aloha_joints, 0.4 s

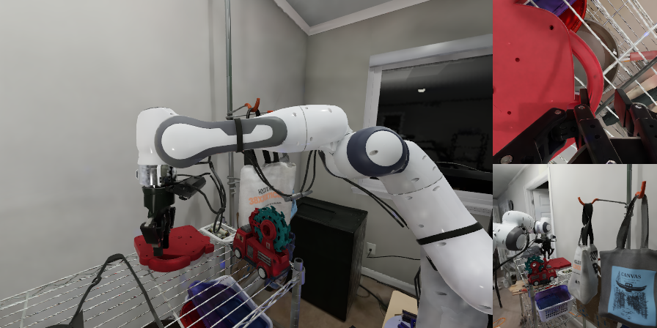R joints 20 33 29 -68 -12 97 4, 541 461 88, -4 5 -100, -68 73 6, 30. Camera 59 636 385, 70 -70 -17, -71 -71 0
[0.348, 0.578, 0.498, -1.183, -0.205, 1.701, 0.073, 0.34]

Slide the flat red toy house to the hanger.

[0.340, 0.561, 0.505, -1.211, -0.203, 1.714, 0.060, 0.34]
